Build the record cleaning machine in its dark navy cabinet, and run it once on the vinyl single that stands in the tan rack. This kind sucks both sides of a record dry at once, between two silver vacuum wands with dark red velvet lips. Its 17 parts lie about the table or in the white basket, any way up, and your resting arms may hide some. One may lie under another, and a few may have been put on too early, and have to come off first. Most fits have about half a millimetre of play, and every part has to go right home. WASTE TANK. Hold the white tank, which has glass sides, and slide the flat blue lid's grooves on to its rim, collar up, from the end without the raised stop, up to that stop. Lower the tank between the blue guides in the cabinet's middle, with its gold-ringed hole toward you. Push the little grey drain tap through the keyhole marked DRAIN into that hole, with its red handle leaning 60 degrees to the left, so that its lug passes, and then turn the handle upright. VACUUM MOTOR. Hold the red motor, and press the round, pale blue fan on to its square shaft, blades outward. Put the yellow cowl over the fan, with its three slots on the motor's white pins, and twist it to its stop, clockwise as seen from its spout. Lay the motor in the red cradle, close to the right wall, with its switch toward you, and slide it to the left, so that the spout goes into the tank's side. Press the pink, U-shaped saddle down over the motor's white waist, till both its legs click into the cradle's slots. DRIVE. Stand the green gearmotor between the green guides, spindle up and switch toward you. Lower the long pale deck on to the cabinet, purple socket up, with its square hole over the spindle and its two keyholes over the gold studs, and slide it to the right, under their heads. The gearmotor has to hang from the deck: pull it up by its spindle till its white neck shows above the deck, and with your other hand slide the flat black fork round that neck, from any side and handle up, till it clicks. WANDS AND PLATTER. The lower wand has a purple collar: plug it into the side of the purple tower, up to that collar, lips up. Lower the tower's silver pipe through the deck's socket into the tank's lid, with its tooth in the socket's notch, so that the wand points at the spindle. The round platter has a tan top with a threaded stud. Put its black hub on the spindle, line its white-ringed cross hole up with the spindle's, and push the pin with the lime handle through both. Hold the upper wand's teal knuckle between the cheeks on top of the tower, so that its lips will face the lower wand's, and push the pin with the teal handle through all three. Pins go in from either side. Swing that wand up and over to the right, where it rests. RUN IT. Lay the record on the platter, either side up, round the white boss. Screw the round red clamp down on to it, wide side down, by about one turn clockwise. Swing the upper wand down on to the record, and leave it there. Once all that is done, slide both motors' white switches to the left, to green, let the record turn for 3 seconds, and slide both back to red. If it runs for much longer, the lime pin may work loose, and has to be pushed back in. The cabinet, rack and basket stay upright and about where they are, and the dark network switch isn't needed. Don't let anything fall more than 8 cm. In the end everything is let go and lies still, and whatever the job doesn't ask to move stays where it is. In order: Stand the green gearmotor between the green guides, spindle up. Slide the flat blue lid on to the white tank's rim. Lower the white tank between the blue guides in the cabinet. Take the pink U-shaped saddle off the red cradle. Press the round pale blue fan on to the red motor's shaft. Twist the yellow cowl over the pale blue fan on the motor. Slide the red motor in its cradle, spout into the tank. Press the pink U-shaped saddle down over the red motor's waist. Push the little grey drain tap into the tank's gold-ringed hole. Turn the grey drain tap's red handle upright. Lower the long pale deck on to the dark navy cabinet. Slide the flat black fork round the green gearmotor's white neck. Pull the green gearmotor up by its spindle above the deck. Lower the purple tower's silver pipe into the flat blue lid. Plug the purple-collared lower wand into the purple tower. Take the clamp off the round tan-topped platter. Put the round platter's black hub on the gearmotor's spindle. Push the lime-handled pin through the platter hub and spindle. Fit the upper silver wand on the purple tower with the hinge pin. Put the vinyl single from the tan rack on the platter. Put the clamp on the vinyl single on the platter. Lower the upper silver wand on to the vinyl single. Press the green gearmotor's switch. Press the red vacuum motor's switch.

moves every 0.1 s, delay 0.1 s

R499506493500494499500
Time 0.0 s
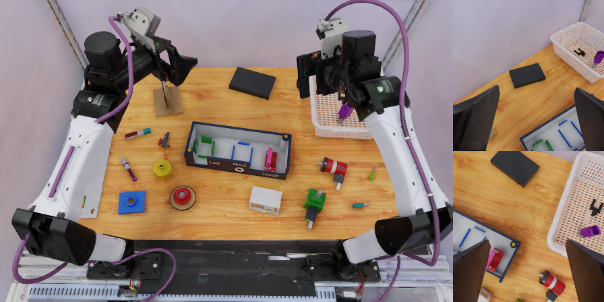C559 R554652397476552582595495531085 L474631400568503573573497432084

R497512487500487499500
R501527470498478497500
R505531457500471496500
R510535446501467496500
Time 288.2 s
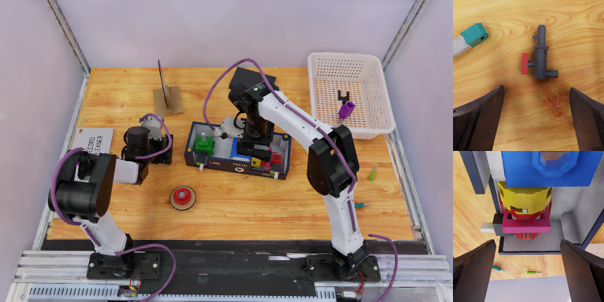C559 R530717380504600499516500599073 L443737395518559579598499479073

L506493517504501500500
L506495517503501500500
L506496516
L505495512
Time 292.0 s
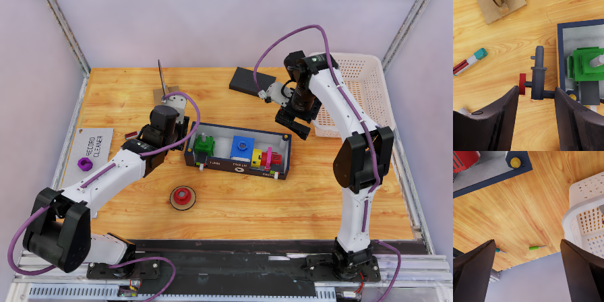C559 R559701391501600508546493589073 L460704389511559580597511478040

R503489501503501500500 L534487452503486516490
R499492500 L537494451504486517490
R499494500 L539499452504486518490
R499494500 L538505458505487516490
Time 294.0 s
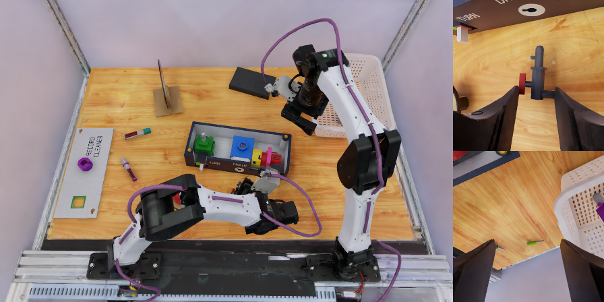C559 R562696392500599512549490586073 L509732351484557581588546485040

L498495523506500503490
L497495525506499504490
L494494525506498504490
L493495519505499505490
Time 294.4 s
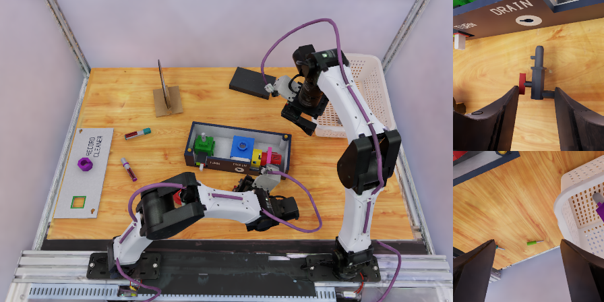C559 R562696392500599512549490586073 L510732354485556581589544486040

L493495513505500505490
L493495509505500505490
L492495508505499505490
L491496507505499505490
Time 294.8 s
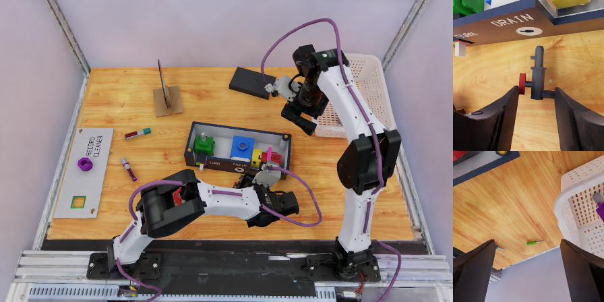C559 R562696392500599512549490586073 L511732356485556581589544486040

L491496507505499505490
L492496507504499505490
L492498505503499504490
L494499503502499503490
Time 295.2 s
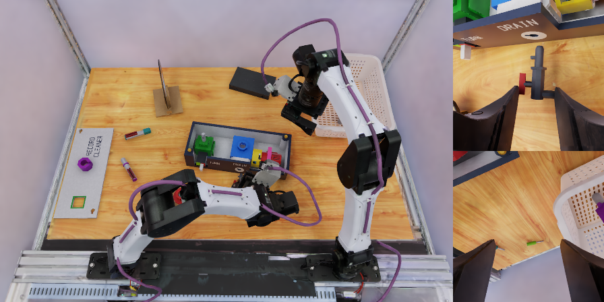C559 R562696392500599512549490586073 L510731358483553583588546488040

L497500501
L498501499
L498501498
L499501498
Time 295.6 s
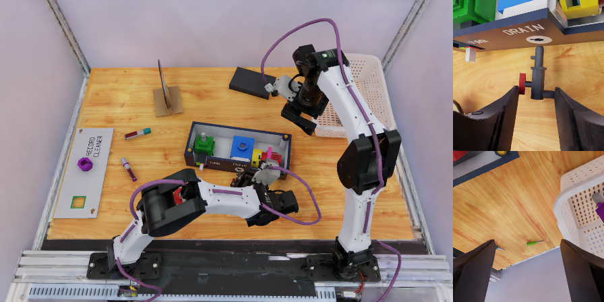C559 R562696392500599512549490586073 L509731359482551584587548489040

L499501498
L499501498
hold
hold
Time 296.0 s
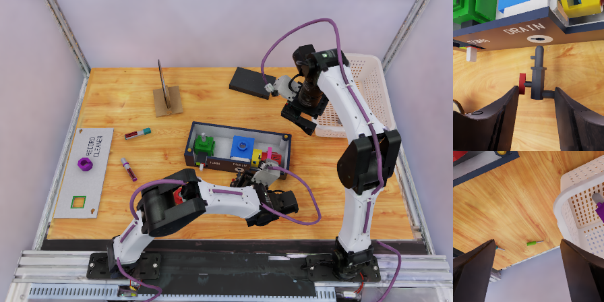C559 R562696392500599512549490586073 L509731358482551584587548489040

hold
L500501500
L501501502
L500501503
L500501504
L501501504
L501501504
L500501503
L501501502
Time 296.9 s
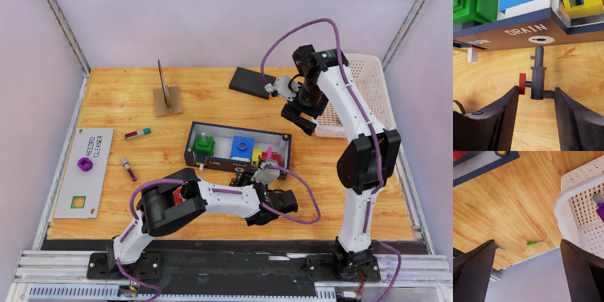C559 R562697392500599512549490586073 L508731359481551584586549489040

L501501502
L501501502
L501501501
hold
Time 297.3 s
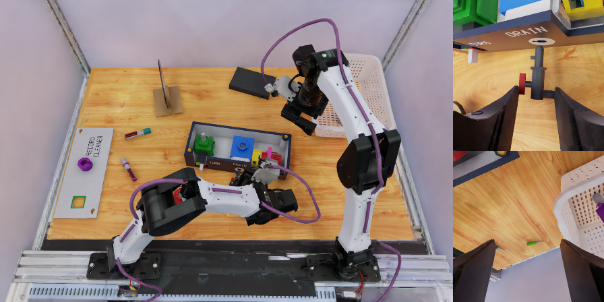C559 R562697392500599512549490586073 L508731359481551584587549489040

hold
hold
hold
hold
